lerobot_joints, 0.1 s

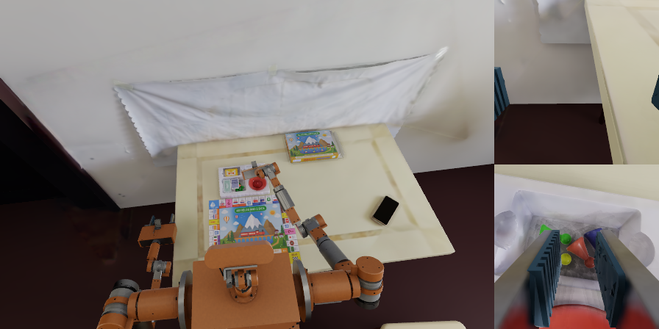R joints 147 -99 -109 -46 1 66 11, 718 -101 47, 61 5 -79, 17 -98 6, 20. L joints -65 -90 103 -129 21 38 -18, 462 389 74, 92 0 -39, 1 -100 2, 88. Camera -147 -15 1348, 57 -3 -82, -9 -100 -3
{"right_j1.pos": 146.9, "right_j2.pos": -99.1, "right_j3.pos": -109.5, "right_j4.pos": -46.3, "right_j5.pos": 0.8, "right_j6.pos": 66.5, "right_j7.pos": 11.2, "right_grip.pos": 23, "left_j1.pos": -64.8, "left_j2.pos": -89.8, "left_j3.pos": 102.6, "left_j4.pos": -128.7, "left_j5.pos": 21.0, "left_j6.pos": 38.2, "left_j7.pos": -17.8, "left_grip.pos": 100}

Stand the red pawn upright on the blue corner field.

{"right_j1.pos": 147.1, "right_j2.pos": -99.1, "right_j3.pos": -109.4, "right_j4.pos": -44.6, "right_j5.pos": 1.1, "right_j6.pos": 64.7, "right_j7.pos": 10.9, "right_grip.pos": 23, "left_j1.pos": -65.0, "left_j2.pos": -89.7, "left_j3.pos": 102.8, "left_j4.pos": -128.9, "left_j5.pos": 21.0, "left_j6.pos": 38.7, "left_j7.pos": -17.8, "left_grip.pos": 100}
